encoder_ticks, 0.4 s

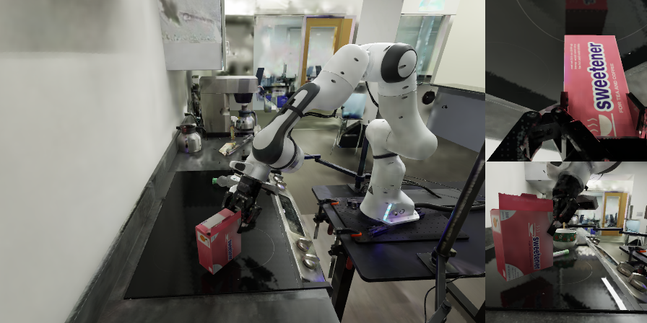R joints 18 21 2 -122 78 166 -100, 626 208 127, 42 41 -81, -70 71 0, 62. Camera 621 831 649, -4 -91 -42, -100 5 0
2252,2287,2071,661,2933,3940,913,62

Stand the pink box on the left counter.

2429,2389,1994,795,2715,4019,1328,21
